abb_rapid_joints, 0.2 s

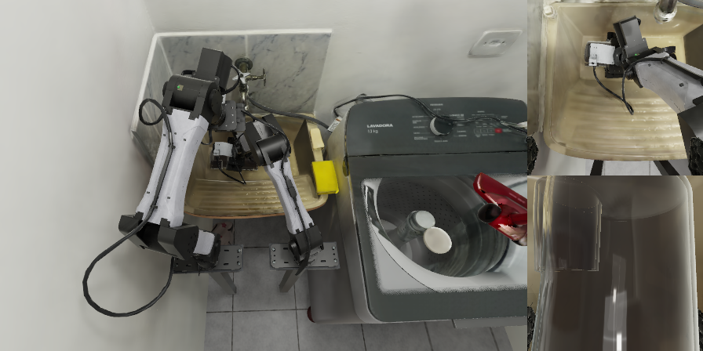R joints 24 150 86 0 -18 -63, 452 105 49, 27 44 -86, 96 -5 27, 93. L joints -17 77 99 -85 -7 -15, 274 87 511, 47 0 -88, 0 -100 0, 94. Camera -184 -5 1088, 47 -3 -88, -3 -100 1
T_ROB_R: MoveAbsJ [23.7,149.7,86.0,0.0,-18.0,-63.2], vmax, fine, tool0;
T_ROB_R: g_MoveTo 92.8;
T_ROB_L: MoveAbsJ [-16.6,77.2,99.4,-84.5,-7.2,-15.1], vmax, fine, tool0;
T_ROB_L: g_MoveTo 94.0;

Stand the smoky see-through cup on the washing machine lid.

T_ROB_R: MoveAbsJ [25.8,149.7,89.8,-7.3,-8.6,-60.9], vmax, fine, tool0;
T_ROB_R: g_MoveTo 94.0;
